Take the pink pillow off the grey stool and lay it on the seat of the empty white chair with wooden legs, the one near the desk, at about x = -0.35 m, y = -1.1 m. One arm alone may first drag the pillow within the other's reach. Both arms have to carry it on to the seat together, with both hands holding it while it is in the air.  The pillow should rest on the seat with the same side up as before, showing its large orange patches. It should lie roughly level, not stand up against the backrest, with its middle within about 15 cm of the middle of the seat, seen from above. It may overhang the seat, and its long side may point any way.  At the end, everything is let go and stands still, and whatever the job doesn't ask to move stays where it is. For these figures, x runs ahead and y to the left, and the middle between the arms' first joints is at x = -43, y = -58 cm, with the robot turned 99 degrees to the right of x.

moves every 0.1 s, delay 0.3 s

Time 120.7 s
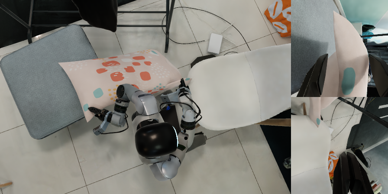C581 R547789312504582557465447577000e547774245 L428818283409524535485405526059e478785301

hold
hold
hold
hold
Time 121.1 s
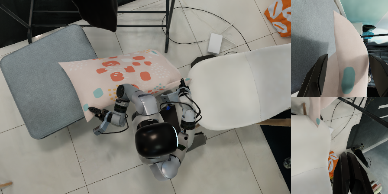C581 R547789312504582557465447577000e547774245 L428818283409525534484405526059e478785301

L500500500500500501495
L500500500500500501495
hold
hold
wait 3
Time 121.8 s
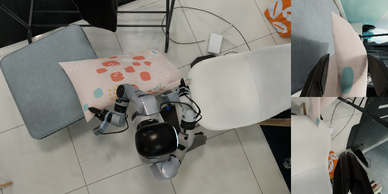C581 R547789312504582557465447577000e547774245 L428818283409524534485405527055e478785301

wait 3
L500501500500500499495
L500501500500500500495
hold
hold
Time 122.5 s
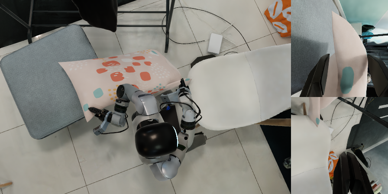C581 R547789312504582557465447577000e547774245 L428818283409524534485405527054e478785301

hold
hold
hold
hold
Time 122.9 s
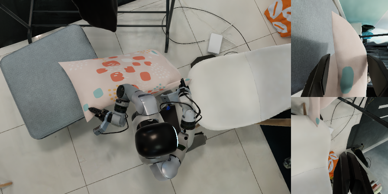C581 R547789312504582557465447577000e547774245 L428818283409524534485405526053e478785301

hold
L500500500500500499493
L500500500500500499493
L500500500500500499494
L500499500500500500504
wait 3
